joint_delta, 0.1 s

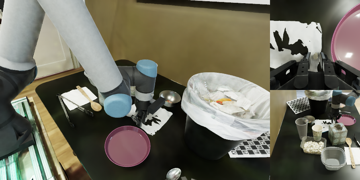R joints -216 -58 124 -156 -90 44, 467 -180 30, -1 0 -100, -99 -16 1, 22. Camera 133 -492 528, 55 61 -57, 76 -64 5

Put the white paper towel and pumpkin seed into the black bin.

R501506500496500501499
